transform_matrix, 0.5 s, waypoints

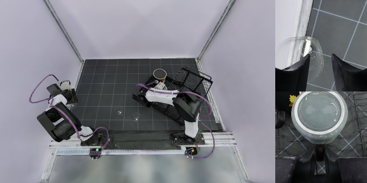R 290 -118 83, 63 -58 -52, -67 -74 2, 13. L 274 508 75, 56 20 -80, 26 -96 -6, 40. Camera -111 15 856, 50 1 -87, -1 -100 -2
right matrix: 0.398 -0.669 0.628 0.290 -0.331 -0.743 -0.581 -0.118 0.856 0.023 -0.517 0.083; gripper: 0.013
left matrix: 0.786 0.261 0.560 0.274 0.176 -0.963 0.202 0.508 0.592 -0.060 -0.804 0.075; gripper: 0.040

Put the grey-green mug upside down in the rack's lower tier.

right matrix: 0.369 -0.667 0.647 0.297 -0.346 -0.745 -0.571 -0.114 0.863 -0.013 -0.505 0.073; gripper: 0.000
left matrix: 0.768 0.255 0.587 0.282 0.168 -0.965 0.199 0.508 0.617 -0.055 -0.785 0.073
